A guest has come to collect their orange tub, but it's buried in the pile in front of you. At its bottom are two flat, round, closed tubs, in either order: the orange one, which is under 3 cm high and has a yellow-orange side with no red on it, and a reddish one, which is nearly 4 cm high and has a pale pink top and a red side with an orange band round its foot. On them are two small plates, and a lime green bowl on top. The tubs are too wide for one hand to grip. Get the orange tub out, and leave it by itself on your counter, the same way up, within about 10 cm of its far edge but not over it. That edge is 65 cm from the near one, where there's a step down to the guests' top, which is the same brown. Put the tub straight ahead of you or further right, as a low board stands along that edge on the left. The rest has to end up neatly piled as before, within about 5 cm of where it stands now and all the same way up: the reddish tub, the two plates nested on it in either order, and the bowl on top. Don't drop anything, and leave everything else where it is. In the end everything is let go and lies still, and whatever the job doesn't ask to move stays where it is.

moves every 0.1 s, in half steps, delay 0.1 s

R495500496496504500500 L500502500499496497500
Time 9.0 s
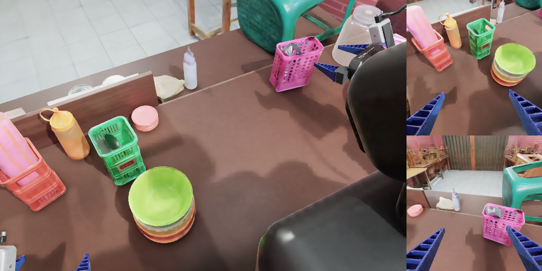C555 R580628401437528572576502565104e649638301 L438630277498558582600500503104e485589175

R493500491491506501500 L499506502498492495500
R482498481487508501500 L501510503496488490500
R481498479483512499500 L503514503493484486500
R480494481487508499500 L503512503494486489500
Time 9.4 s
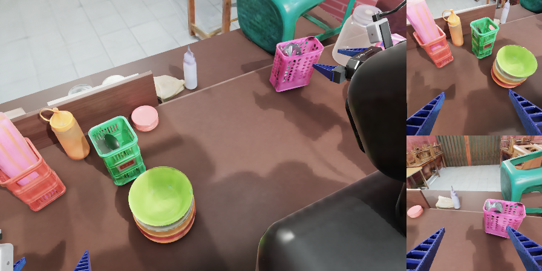C555 R578628399441534574580509560104e648638304 L437631278495559580599494511104e485586175

R480494481487510499500 L503512503494486489500
R481498479483514499500 L501514503493482486500
R475494476482512501500 L504514502492482483500
R477496477480512500500 L504514502492482483500
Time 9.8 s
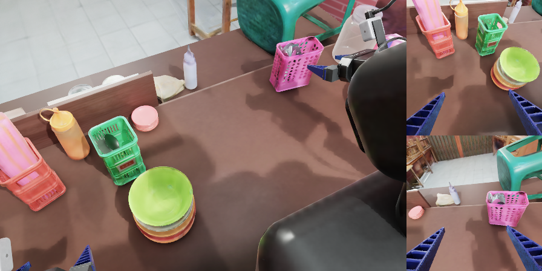C555 R575628395448543574585516550104e645637312 L438633279491564577596484524104e484580175

R479496478480514500500 L503514503493482486500
R480494481483512499500 L503514503493482486500
R478496480481512498500 L503512503492482483500
R479496478478516500500e496444570 L501512503492480483500
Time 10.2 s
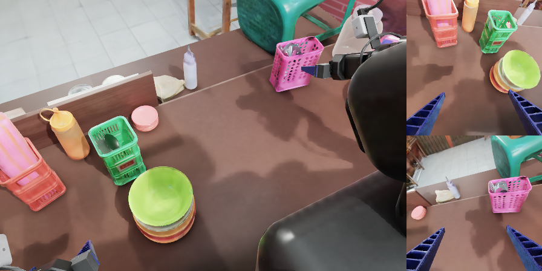C555 R571628390456554572590524538104e641633324 L438636279488568572589475538104e482572177

R482496481483514499500e506438561 L501512503493482486500
R486500483482512497500 L504514502493484486500
R483502480478516500500 L504514502492480483500
R483496484482514501500e499430549 L504512502493482486500
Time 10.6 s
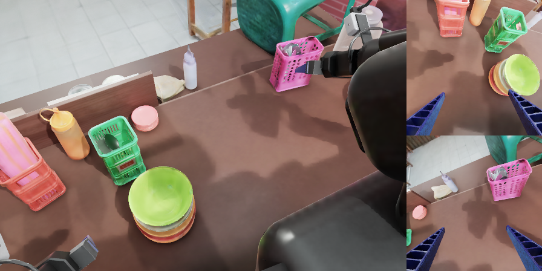C555 R567628385464566566593530521104e638621338 L438639280486574566577466554104e478564182

R486498483481514498500e509416545 L503512503493484486500
R486500483477516499500 L501512503493480482500
R487498486481514498500 L499510502493482486500
R487498486481514498500e490436528 L497510501493482486500
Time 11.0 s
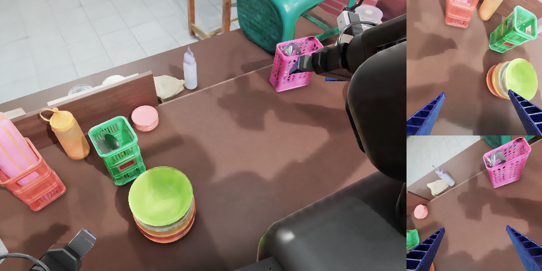C555 R564628382470574560594532508104e637609346 L438641280486578561566461564104e475559185

R486500483478516500500e486434527 L501512503492480483500e479488519
R488498488483514499500 L499510502493482486500
R487498486481514498500 L499508502493482486500
R483500480478516501500e477456518 L500510500492480483500
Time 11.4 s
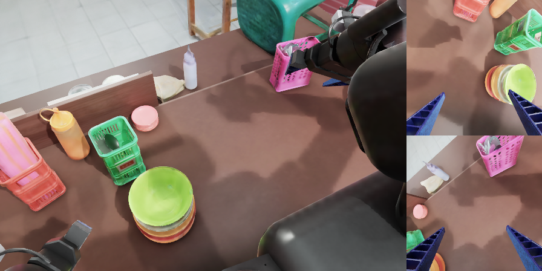C555 R561628378476582551594532493104e633598351 L438643281487582555552458575104e471556189

R485500485482516501500 L499510502493482486500
R487500486480516500500 L499510502493482486500
R483502480478516501500e476470511 L499512502494480484500
R484502482480516500500e483468508 L499510502494482484500
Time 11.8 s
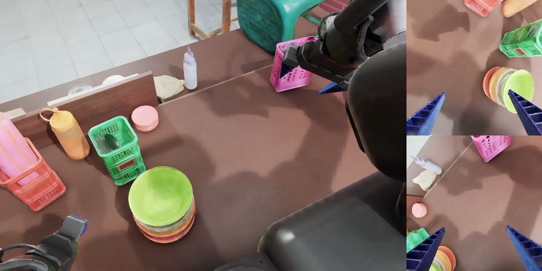C555 R557628374480589540592531477104e628593354 L439645281489586549535457583104e468554193

R485502485481514498500 L500510500493482486500
R482502481480516500500 L497510501493480486500
R481504479480516502500e482478506 L499510502494482484500
R481506479480514502500e490470502 L499510502494482484500
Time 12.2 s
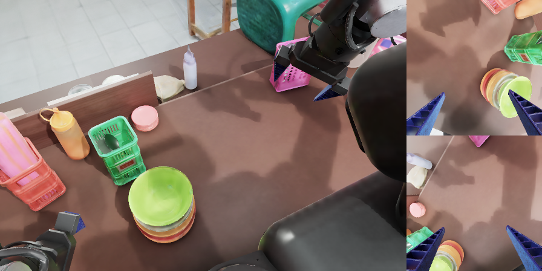C555 R553629368483595527588526461104e623588356 L439647282494590543516458589104e463554197

R483506484482516501500 L499510502493482486500
R481506483482516501500 L499510502493482486500
R487504486487510501500 L499506502496488490500
R487506486489510500500e498472499 L499506502496488490500
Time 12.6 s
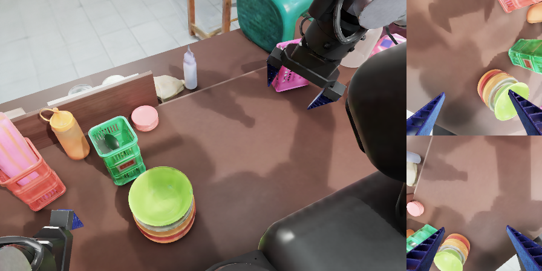C555 R550630365484597518584522451104e621586356 L439649282497592539503461592104e460554200

R484508482485512500500e498466499 L499508502496484490500
R485508485485514500500 L499508502494484489500
R483508484487512501500 L501508503494486489500
R479510482486510503500 L500508504496488490500
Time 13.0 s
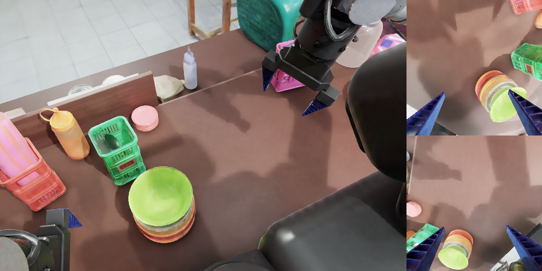C555 R546631362485598509579517442104e619582357 L439650283500593536490464593104e458555203

R479512482486512503500e498480499 L499508502496488490500
R480514481487512501500e498476499 L499508502496486490500
R484512487489512500500 L501508503496486490500
R484510487490510502500 L501508503497490492500
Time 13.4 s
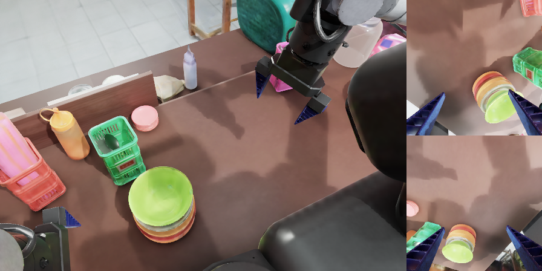C555 R542634357484599500574512433104e617581357 L440652283505594533478469592104e456556205

R483512484490508502500 L499506502497490492500
R483516484490508502500 L500506500497490492500
R481518483490508502500e494494499 L499508502497490492500
R481518483491508501500e494492499 L502508501495490491500
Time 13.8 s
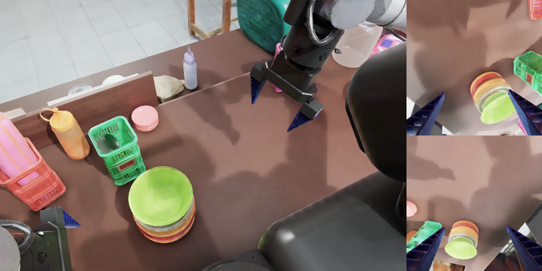C555 R538636354482598495570509429104e616582357 L440653284507594532471471591104e454556207

R484516487491510501500 L502508501495490491500
R481516483490510502500 L501506503497490492500
R488512488493506501500 L499506502498494495500
R487514490496504500500 L500506500498494495500
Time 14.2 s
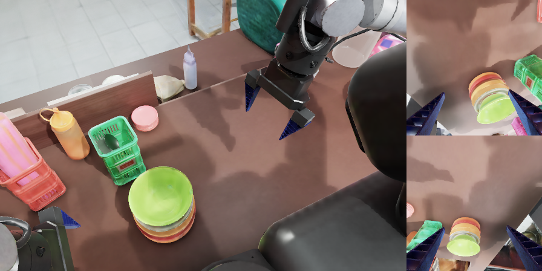C555 R534639351481598490565505424104e614582357 L440654285511595530463476590104e452558209

R483518488496506500500 L502506501498492495500
R482520486495506502500 L502508501496492494500
R484520487495506502500 L502508501496492494500
R485522485495506502500 L499506502498492495500
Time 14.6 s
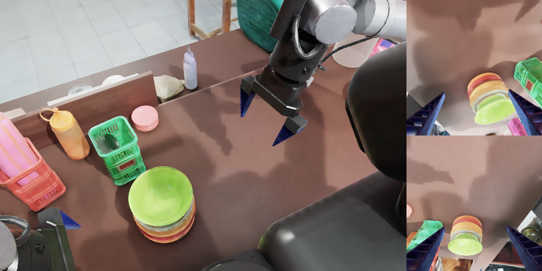C555 R531642349479597488562504422104e613584358 L440655285513595529458479588104e451558210

R483522484495506502500 L501506503499492493500
R483522484496506500500 L502508501497492492500
R483520484496506500500 L500508500496492494500
R482522486497504503500 L502508501496492494500
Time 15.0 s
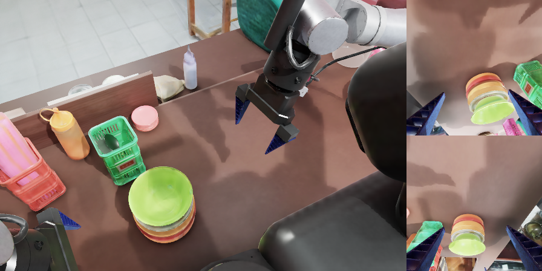C555 R527646346477596485558501418104e611587358 L441657285516595528452482586104e450559212

R484524487499504502500 L502508501496492494500
R485524485497504501500 L501508503498492495500
R485522485497504501500 L501508503499492493500
R486524487497504501500 L504508502497492492500
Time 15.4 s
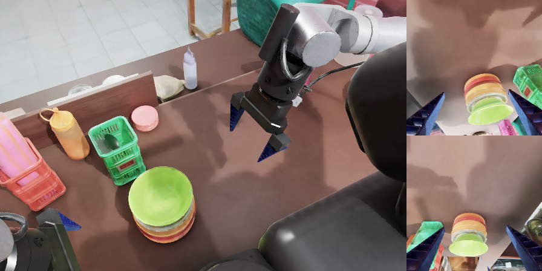C555 R524650344475596485555501417104e610590358 L441658286518594528447485584104e449560213

R484524487499504502500 L502510501496492494500
R484524487499504502500 L501508503496492494500
R485522485497504501500 L501508503496492494500
R491514490 L502506501500496496500
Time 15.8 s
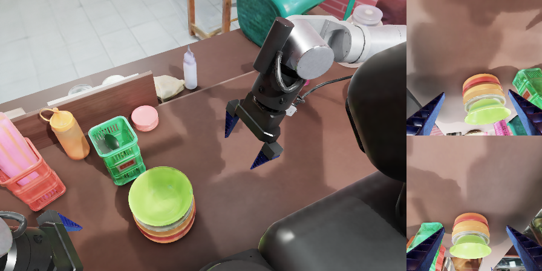C555 R520655341473595485552501414104e608593358 L442660287521594526442490581104e448561215

R491516492499502502500 L504508502500496496500
R486520492499504502500 L503512503498492495500
R485524485497504501500 L506514507496492494500
R484524487 L504514506496492494500
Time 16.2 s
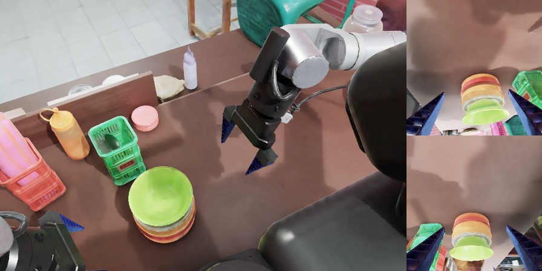C555 R518658340472595485550501413104e607595357 L443661287523594526439493579104e447562216

R484524487499504502500 L504514506496492494500
R483524488499506502500 L505514504498492495500
R486524487497504501500 L507514505498492495500
R487522486497504501500e492526494 L507514505497492492500
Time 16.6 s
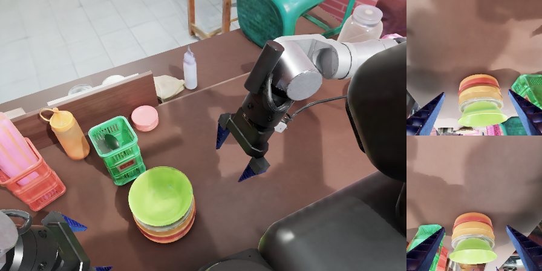C555 R515662338470594485547501412104e604598357 L444664289525593526434497575104e445564218

R492514494e495520496 L503508503498496495500
R491512492 L505512504
R488516493499502502500 L509516508
R487520490498504504500 L513518510
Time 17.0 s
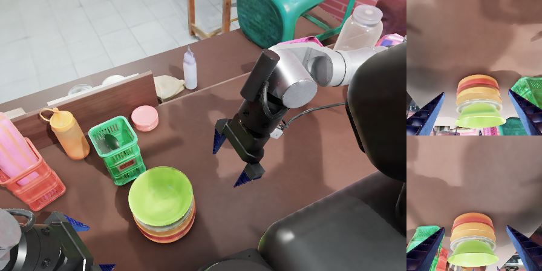C555 R512665336469594485546501411104e603601356 L445666290527593526432499574104e444565220

R491518492 L512516507498498499500
R491514490498502499500 L512514507
R491512492498502499500 L512514507
R492512494499504502500 L511512505
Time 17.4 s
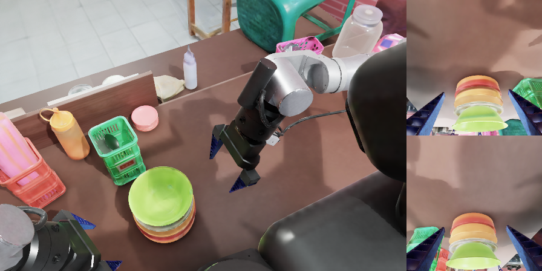C555 R510669334468594485544500410104e602603356 L447669292527593526432499573104e443566221

R493512495 L509512504
R495512491 L507510503
R494510493 L507510503
R495510496 L507510503
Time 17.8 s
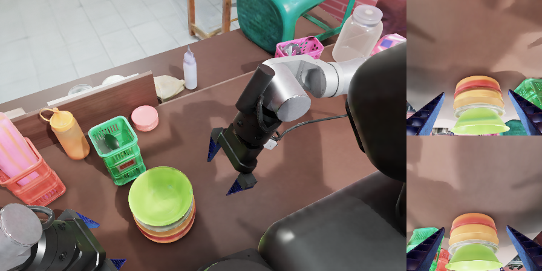C555 R509671334467593485543501410104e601605355 L448671293527593525432499573104e443567223

R494508498500502500500 L507508503
R496506498 L504506500
R496506498497502501500 L504506500
R497506497 L506506502
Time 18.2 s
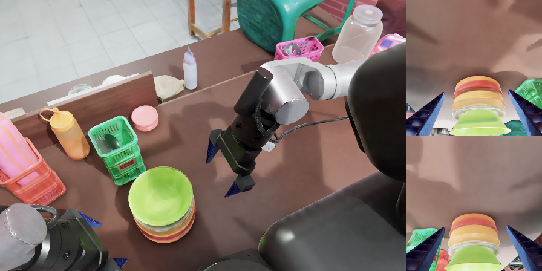C555 R508672333467593485542501409104e600605355 L449672294527593525432500573104e442568223

R497506497 L506506502
R495506496 L506506502
R494508498500502500500 L506506502
R497506497 L506506501
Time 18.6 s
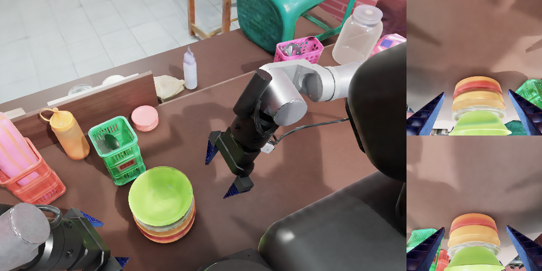C555 R507673333466593485541500409104e600606355 L450673295527593525432500573104e442569224

R497506497 L506506501
R495506496 L506508502
R495508496500502500500 L506508502
R496508498 L504506502
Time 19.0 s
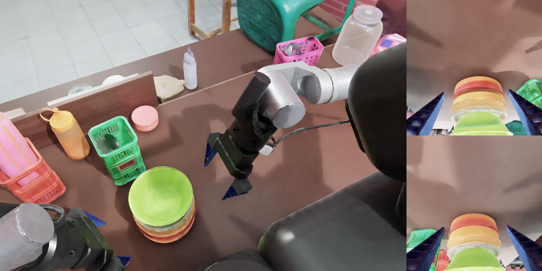C555 R506674332466593485540500409104e599607354 L450674296527593525432500573104e441569225

R497506497 L504506502
R499504497 L504504502
hold
hold
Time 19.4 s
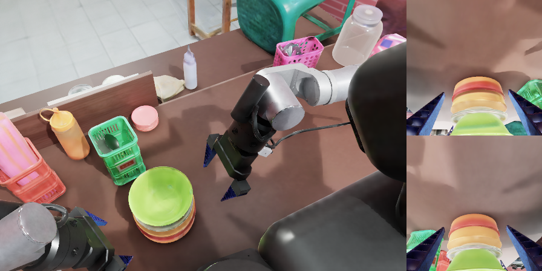C555 R506674332466593485540500408104e598607354 L451674296527593525432500573104e441570225

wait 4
R489504495499500502493 L507506505501498498493
R479510493499500502493 L513510514501498498493
R483508495 L512508512
R484508496501502498486 L512506514500502500486
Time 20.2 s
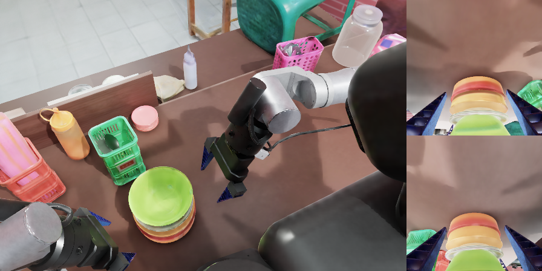C555 R503676330465593485540500408098e596609353 L453676298527593526431500572097e441571227

R478510495500502500486 L512508518500502500487
R475512492500500500492 L517510522502500501492
R475512493 L515510522
R479508493 L515508515
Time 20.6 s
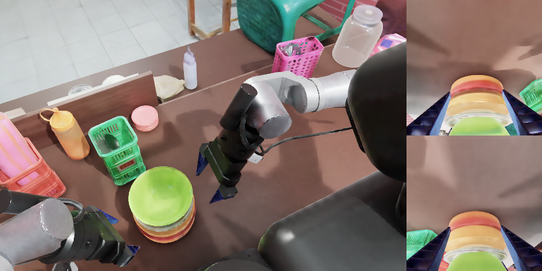C555 R499678329465593485539500408084e592610352 L455678301527593526431500572084e440573229

R478508495500500500492 L514506517500502500493
R476508496500500500492 L514506519500500500493
R476508494500500500495 L516506520500500500495
R482506497 L513504514
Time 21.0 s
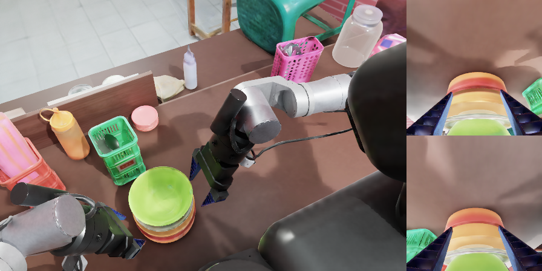C555 R494680327465593485539500408077e587611351 L459680304527593525431500572077e439575232

R483502495 L513500514
R483500495 L512500514
R483500495 L512500514
R486500496 L512498514
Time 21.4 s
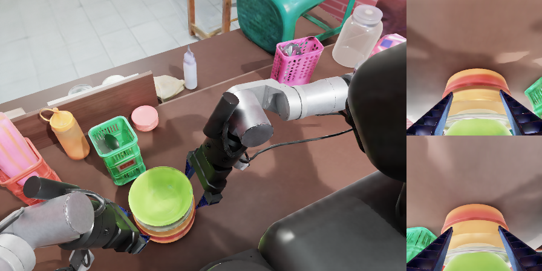C555 R491680326465593485539500408077e584611349 L461680306527593525431500572077e439576234

R486500496 L512498514
R486500496 L511498511
R489498495 L509496510
R492486494 L511486509
